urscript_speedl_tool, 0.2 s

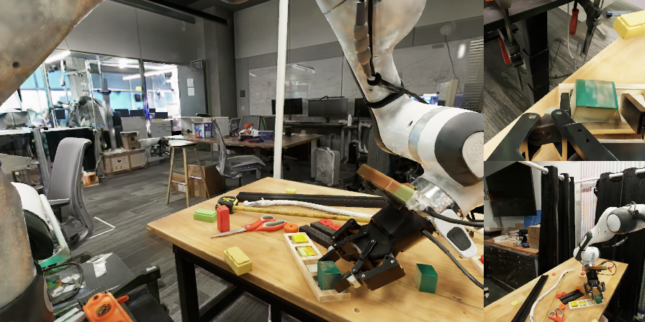R 144 288 406, -81 58 -4, -9 -6 99, 50. Camera 315, -1 20 98, 100 3 0

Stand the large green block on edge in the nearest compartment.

speedl(in_tool([0.059, 0.003, -0.053, 0.00, -0.05, -0.05]), a=5)
rq_move(98)
